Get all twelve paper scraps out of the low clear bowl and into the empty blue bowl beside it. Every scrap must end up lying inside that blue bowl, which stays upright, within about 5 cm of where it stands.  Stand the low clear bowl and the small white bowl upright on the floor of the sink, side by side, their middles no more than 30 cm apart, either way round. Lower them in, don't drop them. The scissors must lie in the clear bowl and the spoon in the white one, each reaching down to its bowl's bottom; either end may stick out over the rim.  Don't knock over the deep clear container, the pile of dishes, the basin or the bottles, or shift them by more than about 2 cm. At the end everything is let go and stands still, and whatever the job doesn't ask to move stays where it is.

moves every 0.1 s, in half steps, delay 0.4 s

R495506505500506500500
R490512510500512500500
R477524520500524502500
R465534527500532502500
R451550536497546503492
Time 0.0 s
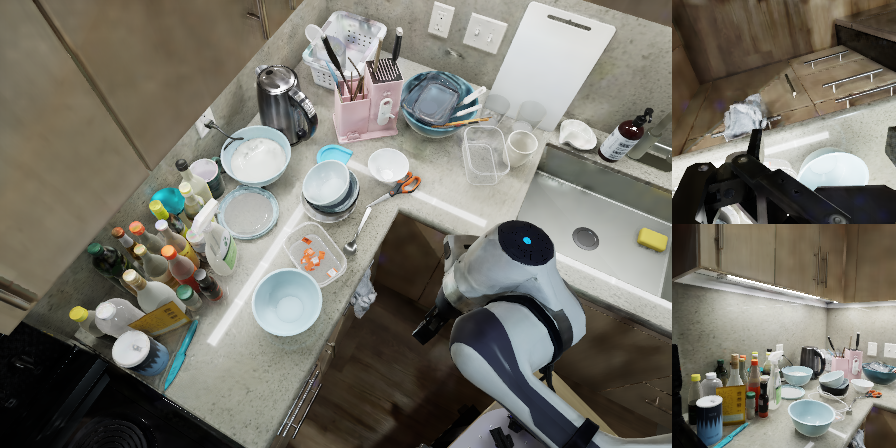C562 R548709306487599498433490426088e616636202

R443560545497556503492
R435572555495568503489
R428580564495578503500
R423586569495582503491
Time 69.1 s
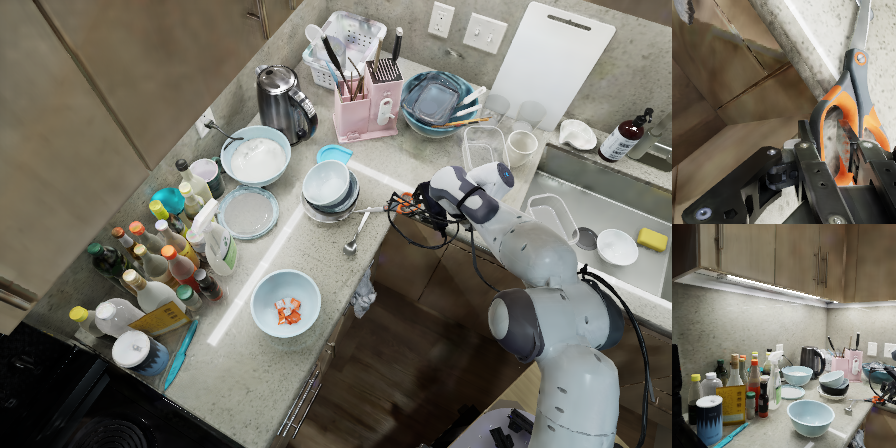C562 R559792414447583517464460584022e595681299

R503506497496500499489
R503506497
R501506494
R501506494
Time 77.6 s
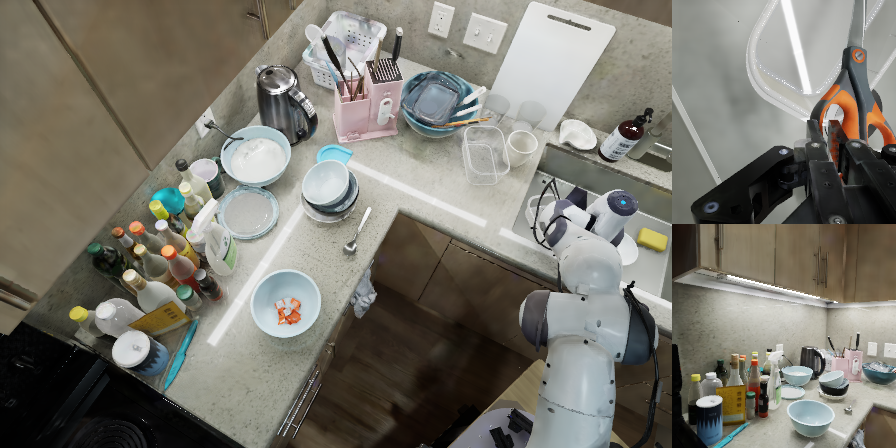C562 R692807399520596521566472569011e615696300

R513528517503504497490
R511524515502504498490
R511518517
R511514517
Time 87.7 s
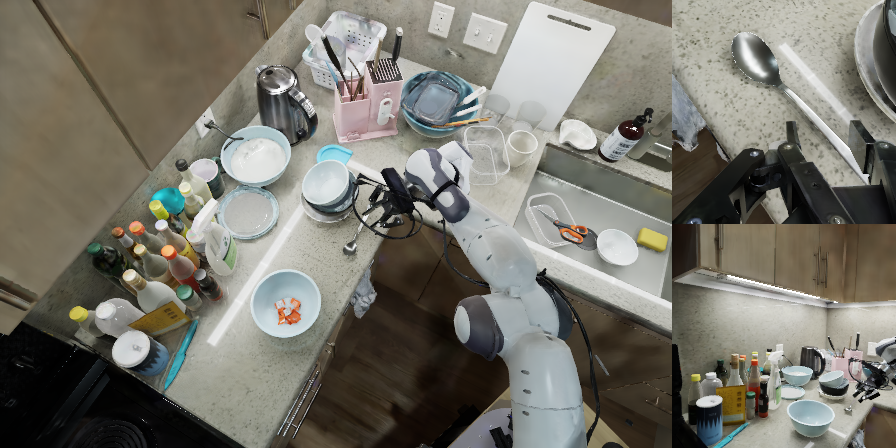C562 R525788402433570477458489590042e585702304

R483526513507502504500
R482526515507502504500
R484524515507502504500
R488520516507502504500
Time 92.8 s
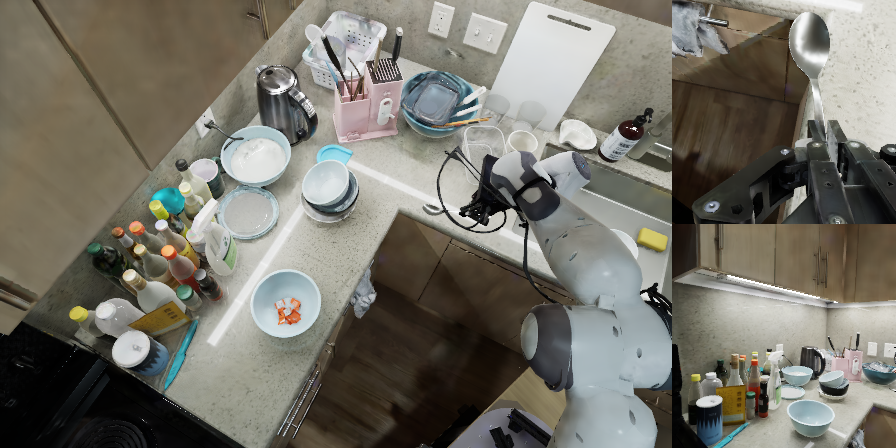C562 R595765397453587516531499595009e598656282

R682474446485556484491
R682476448485556484491
R683478452487556485491
R684482457487556485491
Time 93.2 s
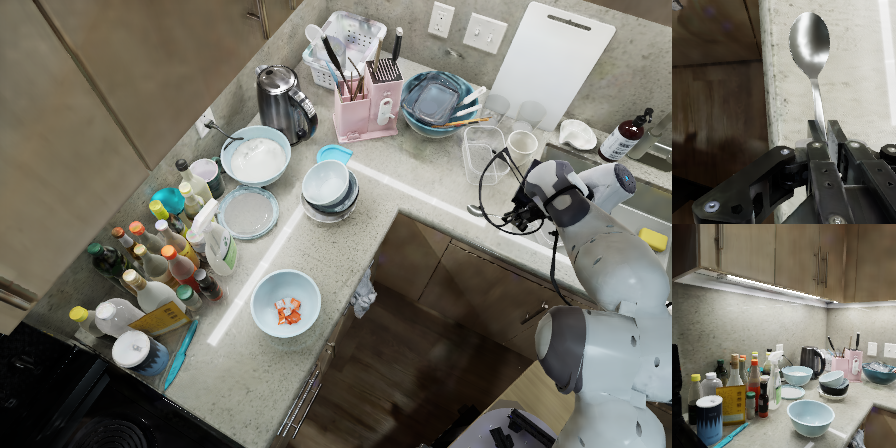C562 R624764392468592523556499583009e601653279

R688486464487556483491e520524521
R691490471487556483491e524538532
R692492475485556482491
R692492477485556482491
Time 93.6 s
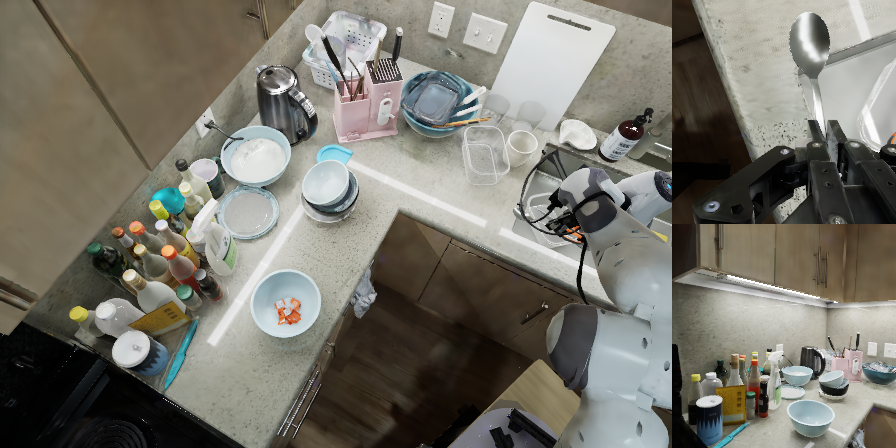C562 R653763386483595525576497565009e605653278

R691502479485556482491
R691512479485558482491
R676538482485556484491
R658560488485552486491
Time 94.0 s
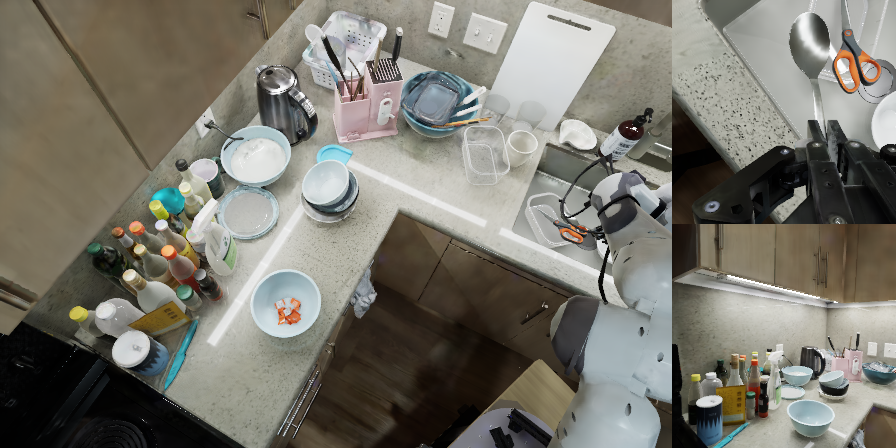C562 R682762381498597524590491542009e609658282

R624588497486546489491
R600606504486542491491
R570610507487536493491
R553604512489530494491
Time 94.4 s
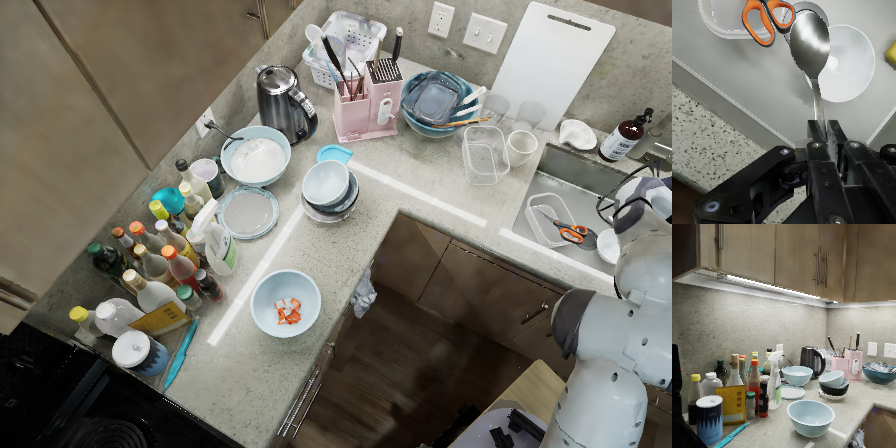C562 R710766378514597519597482517009e616669289

R536584512493524496491
R528566510495520497491
R521538507497516497491
R520518502496514499491
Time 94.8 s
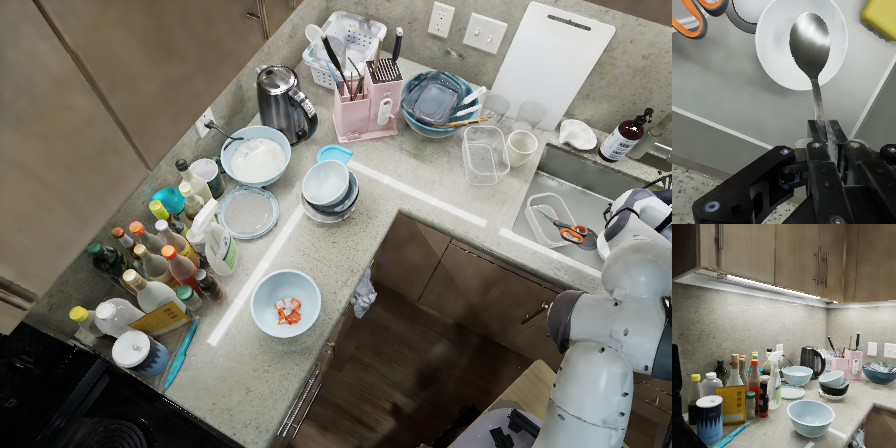C562 R724783378522597511597477500009e623686295

R516498500498510500491
R515484497498508500491
R512478492498508502491
R510476490498508502491
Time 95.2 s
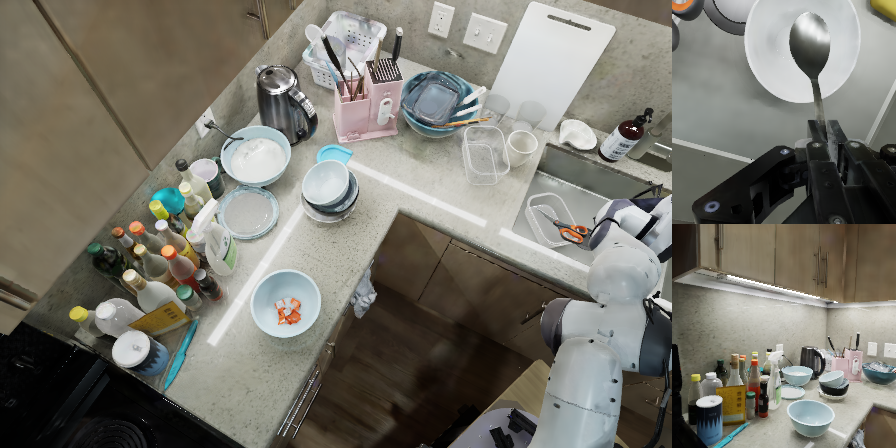C562 R726797380525597507597475493009e626699297

R510478490497508503491
R509480488497508503491
R507482487497506503491
R502488490
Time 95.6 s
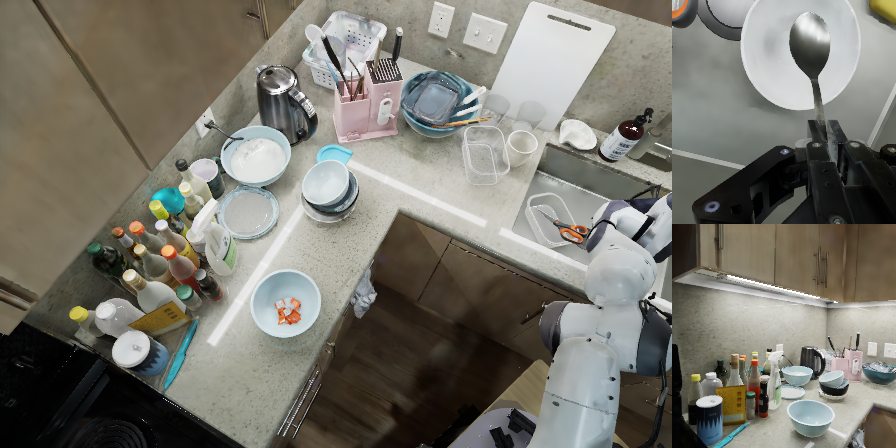C562 R727798381527596507596474493009e627702297

R497492493
R492494498
R492496500
R494496501
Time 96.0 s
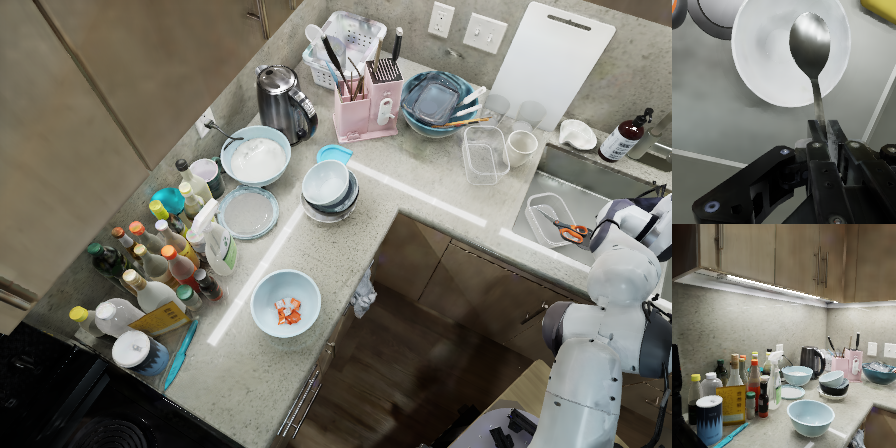C562 R728796380526596506596474490009e628702296

R494498499
R494498499
R494500499
R494502499
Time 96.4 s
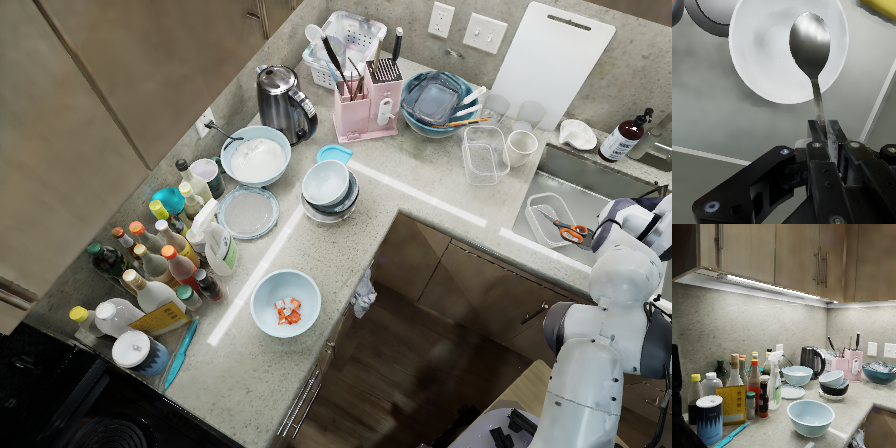C562 R728796380526596505596475490009e629702296

R495502497
R497502497
R497500497
hold
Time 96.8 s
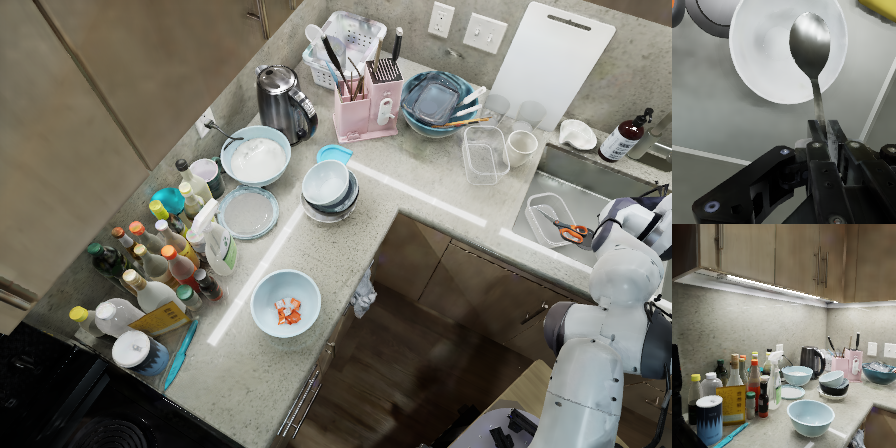C562 R728795380526596505596475490009e629702296

hold
hold
hold
hold
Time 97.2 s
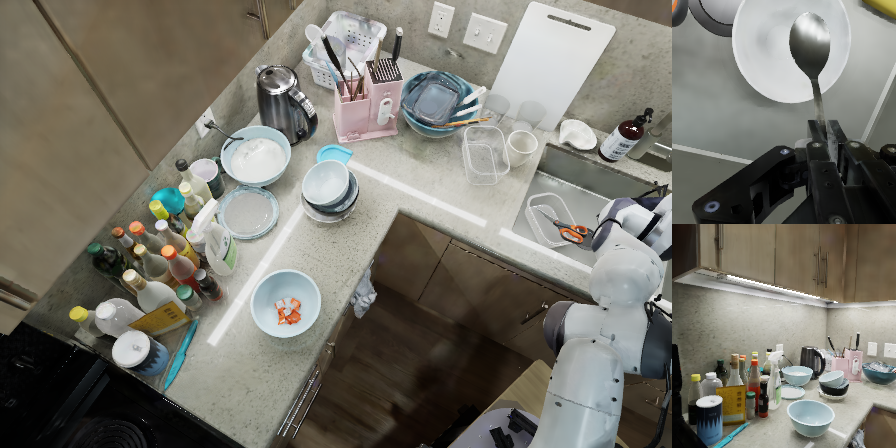C562 R728796380525597505596475489009e628702296

R504502501
R502524500500500500491
R500548500502502502491
R500564500501504504491
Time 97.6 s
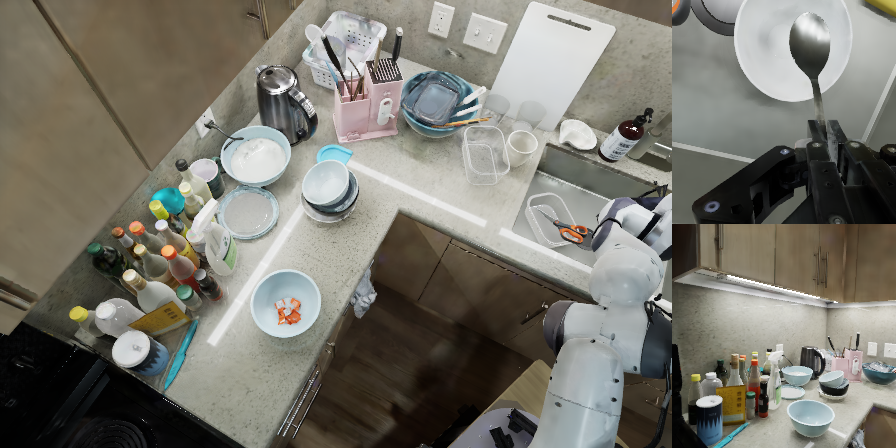C562 R727795379525597505596476489009e628701296

R504572501
R511568505503504503491
R514558511506504501491
R517548516506506499491
R518534518507506497491
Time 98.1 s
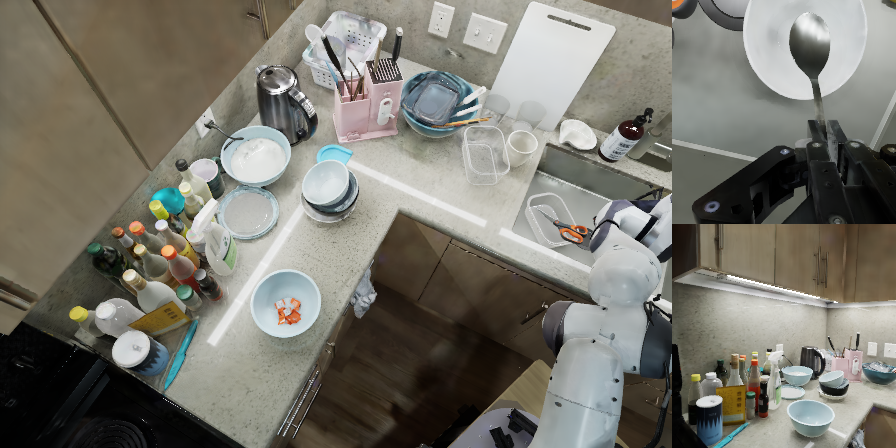C562 R725800378523597504597478489009e628702296

R518530520507504497491
R516530520507504497491
R516532520507502497491
R515536518507502497491
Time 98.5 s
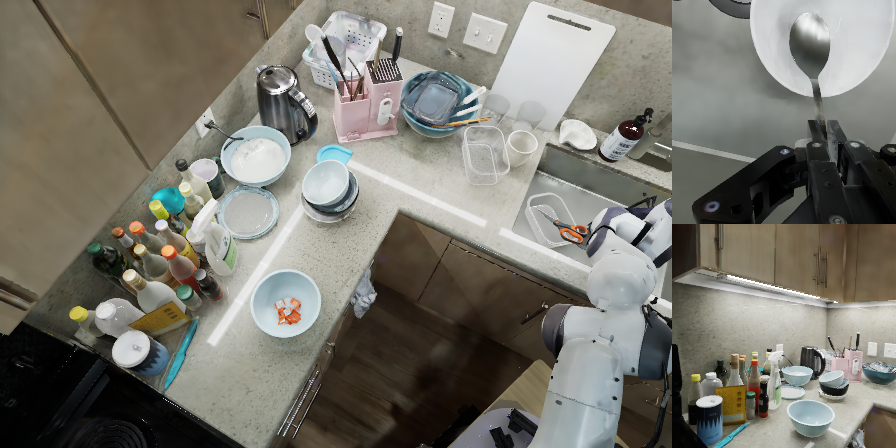C562 R725807377521598502597480489009e629706296

R515536518507502497491
R517532518507504497491
R517524518509504498491
R517520518509504498491
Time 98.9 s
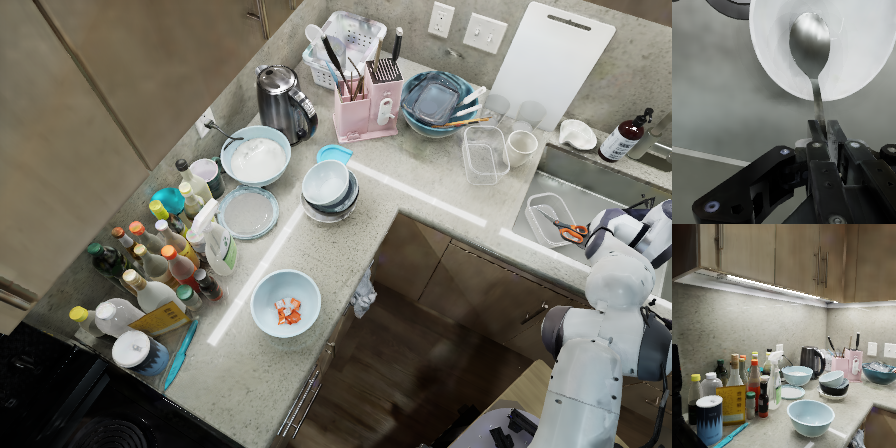C562 R725809377521598502597480488009e630708296

R515516518509502498491
R515516518507502497491
R513516517507502497514
R512514519507502497514
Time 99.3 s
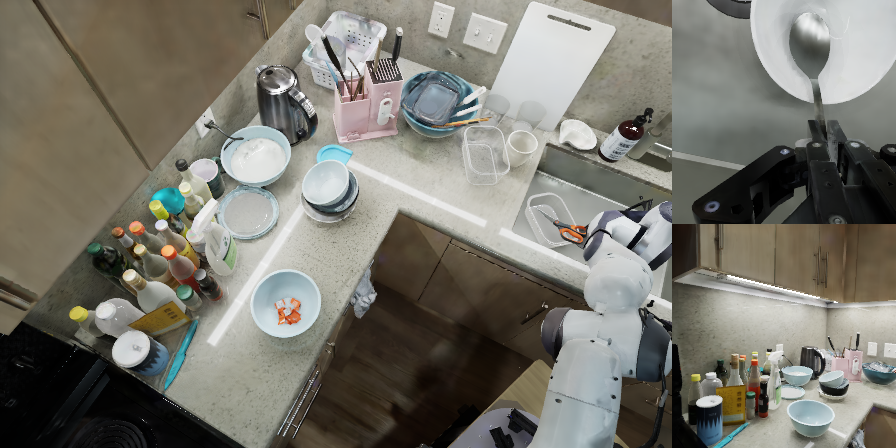C562 R725811377521598502597480488009e631710296

R508508518507502497514
R504500517504500499505
R501494513
R499492506
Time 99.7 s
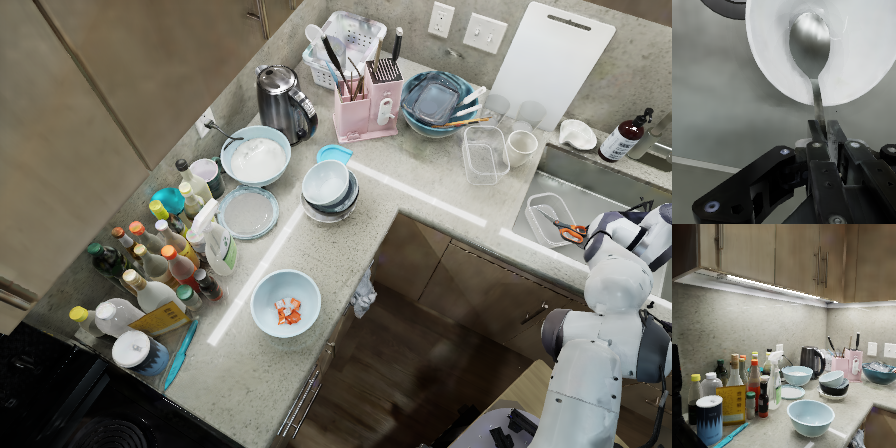C562 R726813377521598503597479487014e631711295

R498494500
R497496495
R497498493
R497498493
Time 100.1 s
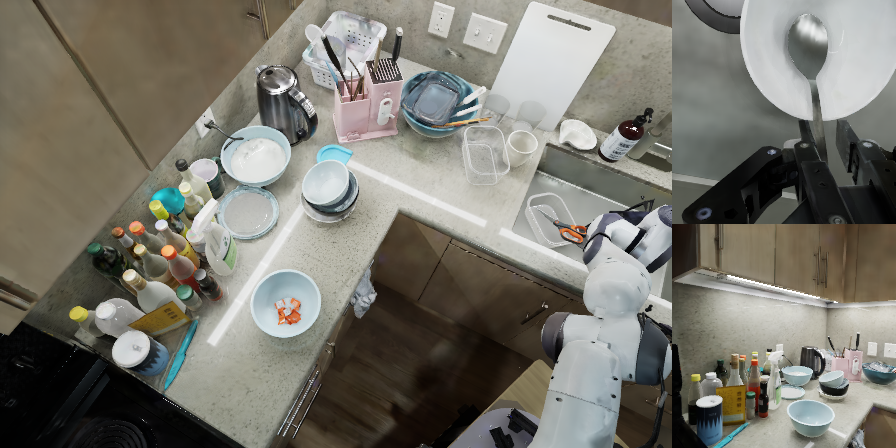C562 R727814379522597506597479486023e633714295

R497498493
R497498493
R497500493
R495500495
R497500495
R497498497
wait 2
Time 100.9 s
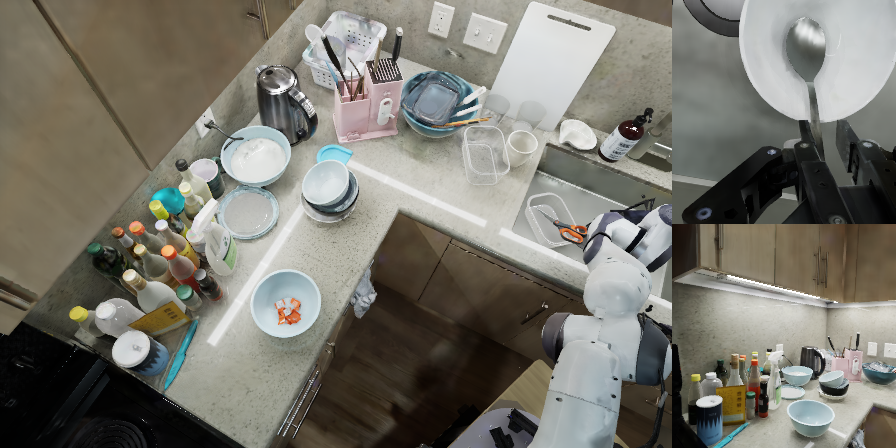C562 R727813379522597506597479486023e633714294

hold
hold
hold
hold
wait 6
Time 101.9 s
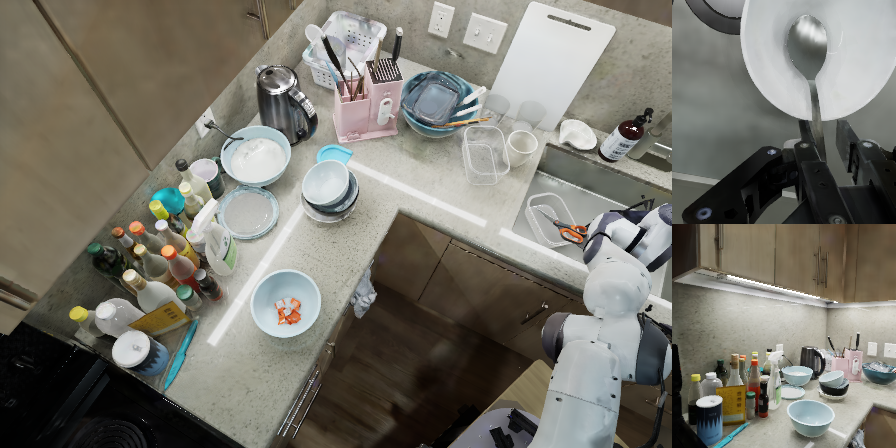C562 R727813379522597505597479486023e633714295

hold
hold
R498488500
R496474499
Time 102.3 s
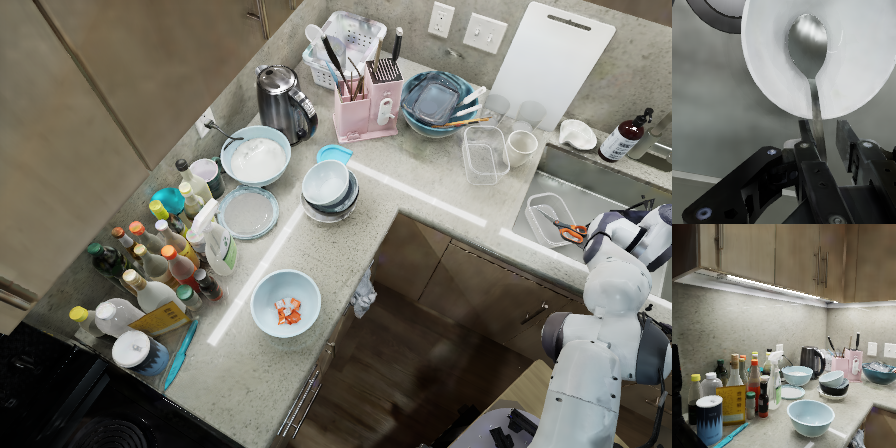C562 R727813379522597505597479486023e632714295

R494444499
R492418498
R490384498
R486360497
R463350500503492503510
R440350501507488504510
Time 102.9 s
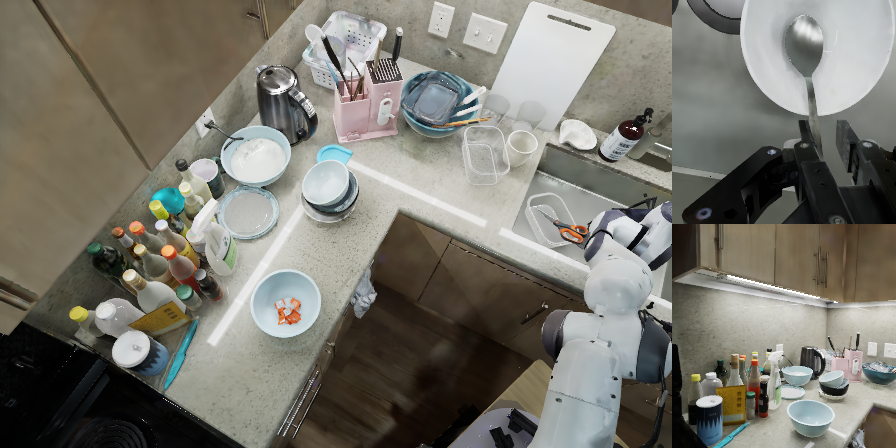C562 R727809379522597505597479486023e631710295

R398362506513480505526
R367376509520476504518
R351388514524474503532
R350398512526474504522
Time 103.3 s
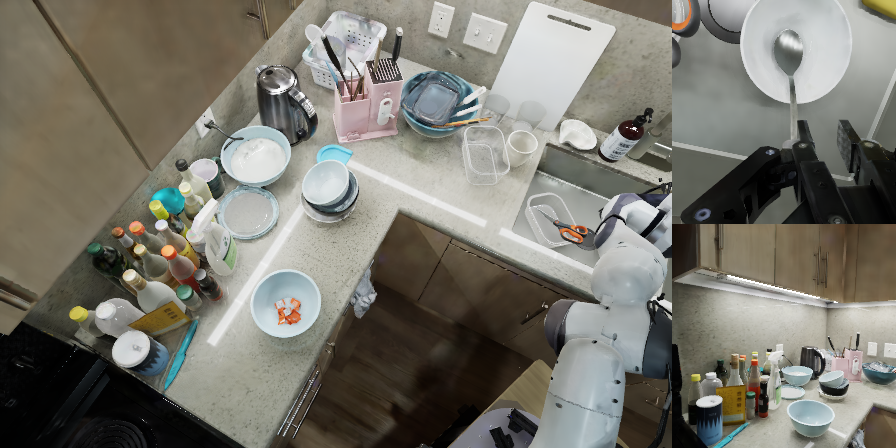C562 R725789381522597507597479486029e626697296

R365410507524474501524
R386418506524476501515
R411428505522480501518
R433436506519484498512
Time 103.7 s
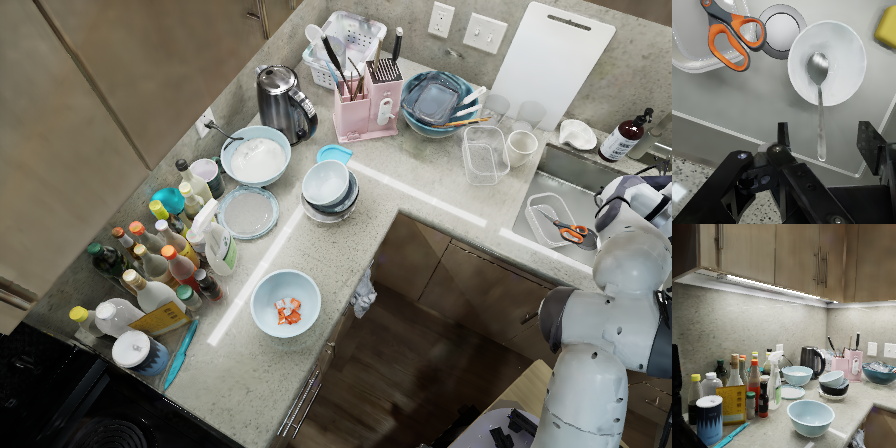C562 R708770385519597517598482495058e614676293

R457448507517488498508
R475458509513492495500
R494470511511496494500
R508476512510498494500
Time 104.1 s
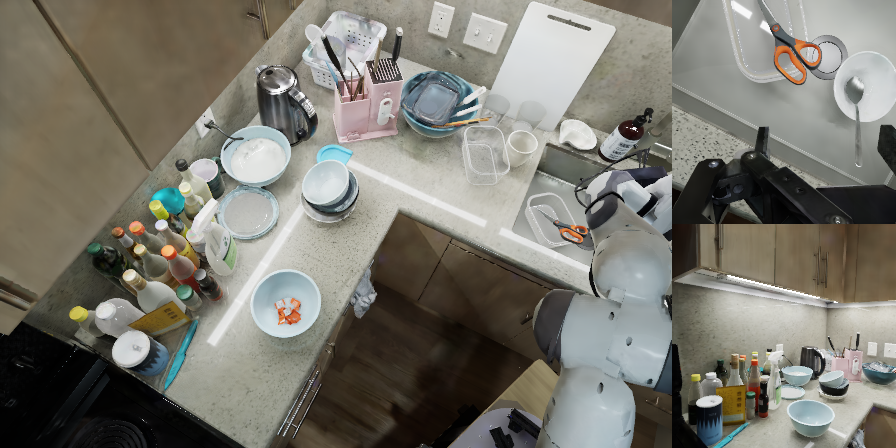C562 R689760386513595527599485504083e605661286

R515480516508498492500
R519482516508498492500
R520482519508498492500
R520480519508498492500
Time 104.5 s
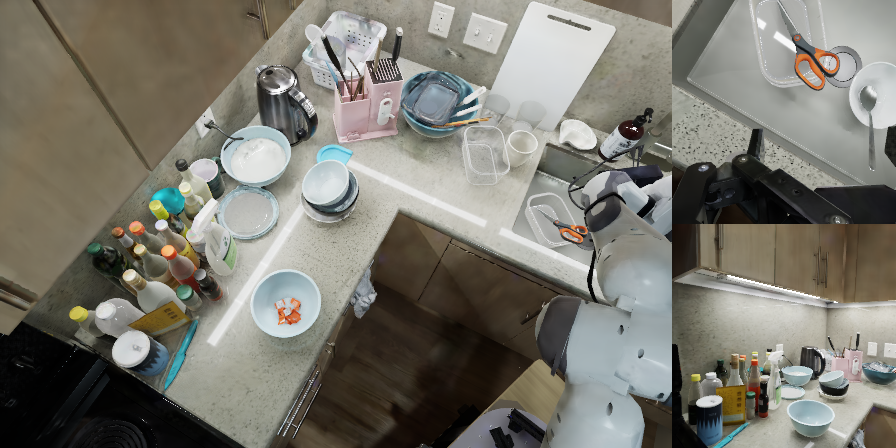C562 R682756386510595531599487507088e602656282

R517484516508500493500
R512488511
R509494506
R505498503
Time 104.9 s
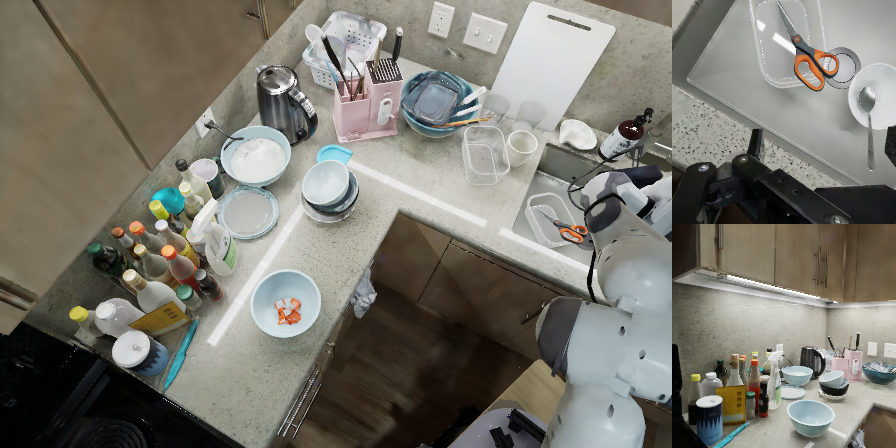C562 R683756386511594532599486508088e602655281

R504500501
hold
hold
hold
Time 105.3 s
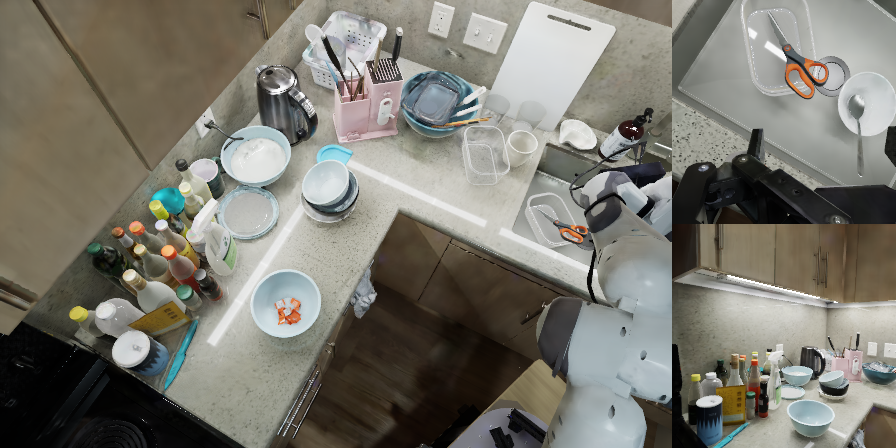C562 R684754387514593534598483507088e602655281

hold
hold
hold
hold
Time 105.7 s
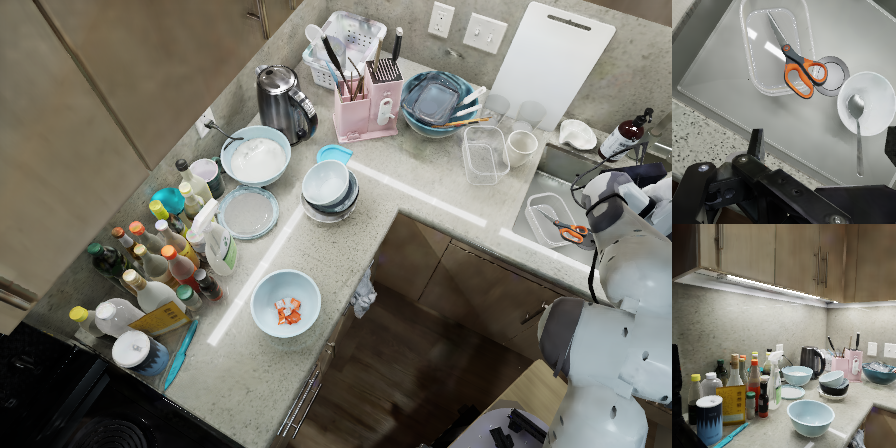C562 R685754387513593535598483507088e603655281

hold
hold
hold
hold
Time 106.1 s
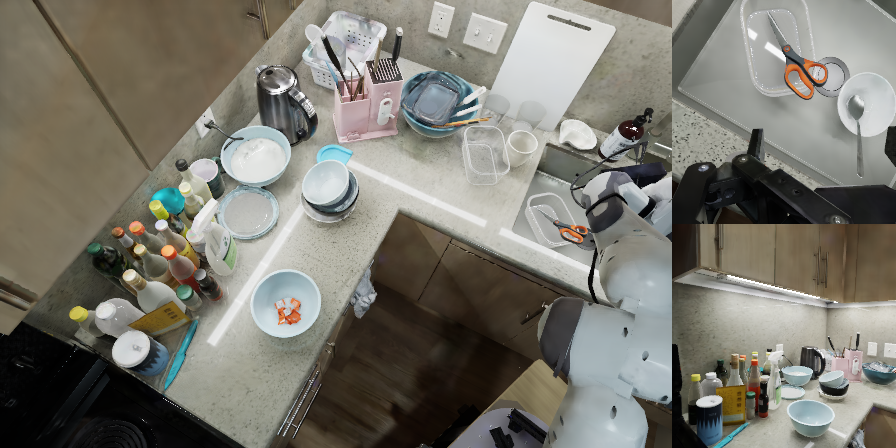C562 R685754387513593535598483507088e603655281

hold
hold
hold
hold
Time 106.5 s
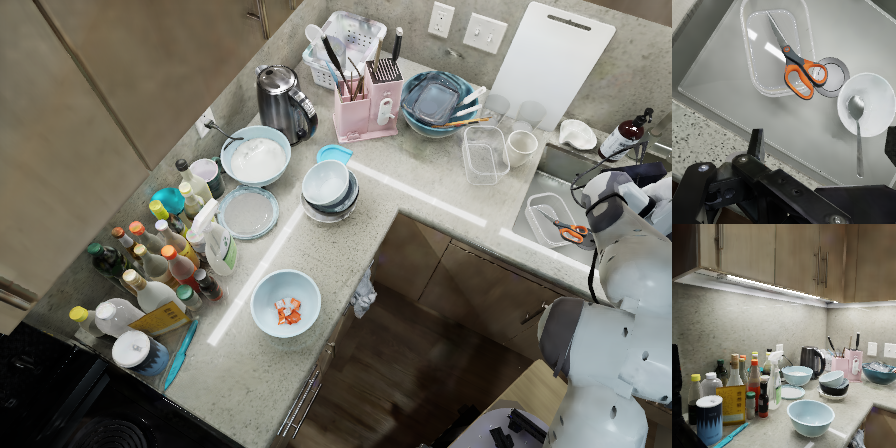C562 R685754388513593535598483507088e603655281

hold
hold
hold
hold
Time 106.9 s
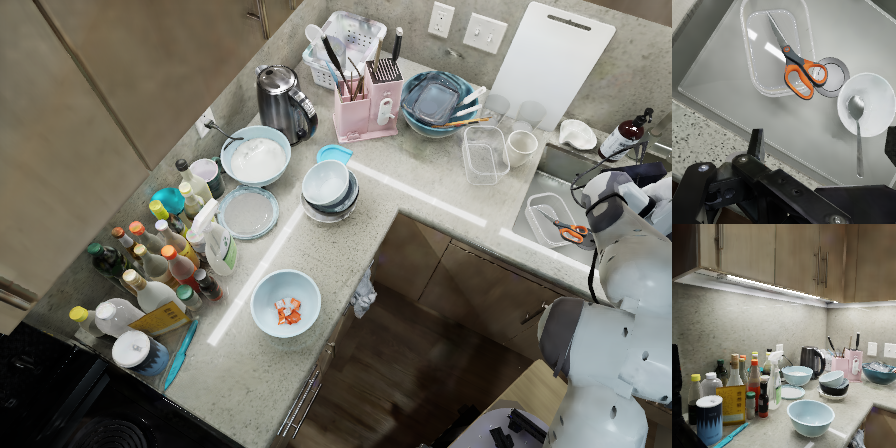C562 R685754388513593535598483507088e603655281

done
